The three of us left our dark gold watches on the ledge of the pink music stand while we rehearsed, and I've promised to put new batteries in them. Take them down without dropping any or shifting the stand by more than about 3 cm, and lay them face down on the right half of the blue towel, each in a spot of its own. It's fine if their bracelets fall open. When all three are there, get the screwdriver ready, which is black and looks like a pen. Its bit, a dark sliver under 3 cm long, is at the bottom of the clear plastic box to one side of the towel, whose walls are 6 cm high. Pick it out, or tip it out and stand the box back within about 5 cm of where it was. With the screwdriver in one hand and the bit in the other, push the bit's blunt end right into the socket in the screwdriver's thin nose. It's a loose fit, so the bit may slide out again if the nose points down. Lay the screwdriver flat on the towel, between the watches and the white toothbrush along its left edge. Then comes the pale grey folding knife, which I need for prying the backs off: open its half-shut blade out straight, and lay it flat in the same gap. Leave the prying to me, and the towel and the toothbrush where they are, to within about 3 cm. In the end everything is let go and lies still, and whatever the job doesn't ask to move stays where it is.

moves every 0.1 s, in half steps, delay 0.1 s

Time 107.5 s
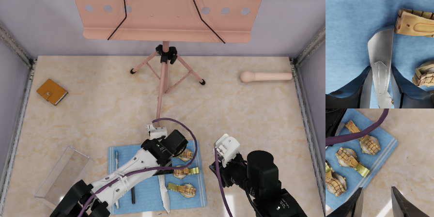C568 R540696289446559560574499567038 L498733288498599514599500513024

L491504499498500503489
L491504499498500503489
L492504498
L492504498
L492504498
L491504499
L492504498
L491504499
L491504499
L491504499
L488492500
L484482500
L471472506
L459464513
L438464526499504502490
L416464538
L420470536502504501490
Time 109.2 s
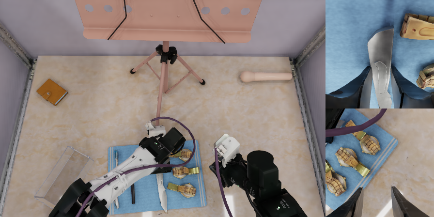C568 R540697289446559560574499567038 L495733290498599513599500512024

L432474527
L460482516504506500490
L474490508504506500490
L478496505
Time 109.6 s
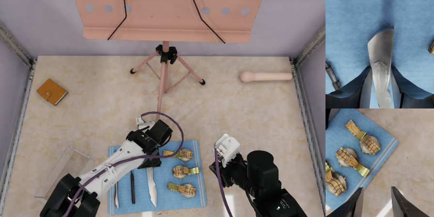C568 R540697289446559560574499567038 L487733294498599511599501512024

L478502505
L478502505
L478502505
L480502506
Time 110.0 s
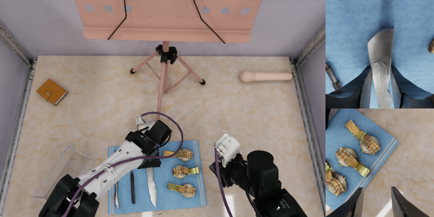C568 R540697289446559560574499567038 L487733294499599512599500511024

L480502506
L478502505
L478502505
L478502505
L478502505
L478502505502502504519
L480502506502502504519
L480500506502500504516
